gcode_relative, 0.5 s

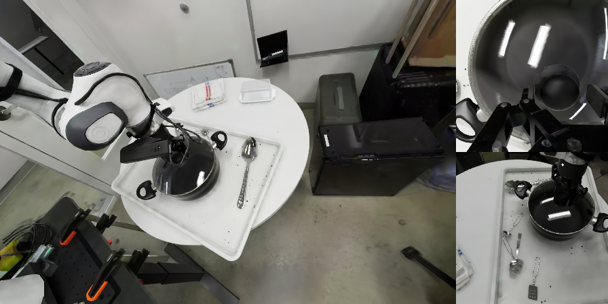R 501 -28 151, 0 1 -100, -57 82 1, 65. Camera 391 -463 604, 35 49 -80, 52 -81 -26

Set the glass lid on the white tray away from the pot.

G91 G1 X0.4 Y-0.2 Z-1.0 A0.0 B0.0 C0.0 S62.0
